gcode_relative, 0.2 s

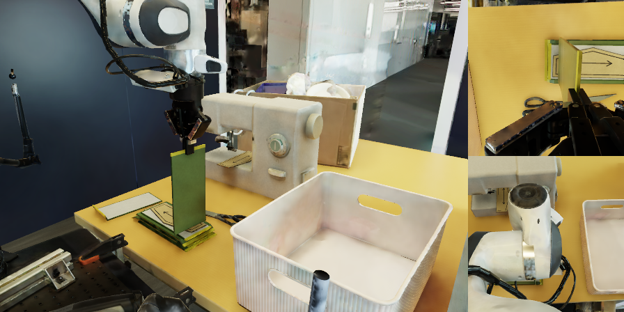R 502 74 240, -2 0 -100, -11 99 1, 4. Camera 73 -566 493, 63 70 -33, 75 -66 0

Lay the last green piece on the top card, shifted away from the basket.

G91 G1 X-0.7 Y4.0 Z-2.1 A0.0 B0.0 C0.0 S0.2
